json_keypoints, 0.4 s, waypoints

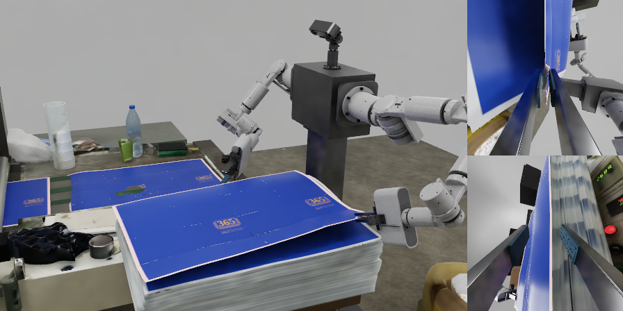R 453 54 240, 68 69 -24, 1 -34 -94, 45. L 184 521 251, 18 -90 -40, 4 -40 92, 9. Camera 985 1615 924, -32 -88 -34, -94 34 0
{"right": {"points": [371.1, -29.0, 268.6, 452.9, 64.7, 270.4, 453.6, 42.4, 208.9]}, "left": {"points": [162.3, 628.5, 299.5, 184.7, 515.0, 264.5, 183.6, 526.6, 238.0]}}

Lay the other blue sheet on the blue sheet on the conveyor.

{"right": {"points": [374.1, -18.5, 243.4, 452.9, 77.1, 251.9, 453.8, 60.2, 189.8]}, "left": {"points": [162.2, 628.5, 299.5, 184.5, 516.7, 260.5, 183.6, 524.8, 242.2]}}
